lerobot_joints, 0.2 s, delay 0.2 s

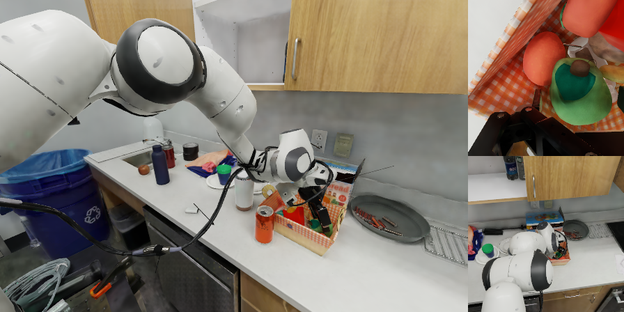R joints 5 55 -19 -87 -9 151 47, 730 -193 64, 14 -36 -92, 71 69 -16, 78. Camera 166 -342 531, 65 66 -38, 71 -71 -2
{"j1.pos": 4.7, "j2.pos": 54.7, "j3.pos": -19.4, "j4.pos": -86.5, "j5.pos": -8.8, "j6.pos": 150.6, "j7.pos": 46.6, "grip.pos": 89}

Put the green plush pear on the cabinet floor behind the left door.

{"j1.pos": 3.9, "j2.pos": 57.6, "j3.pos": -19.2, "j4.pos": -83.1, "j5.pos": -8.4, "j6.pos": 151.1, "j7.pos": 48.0, "grip.pos": 89}
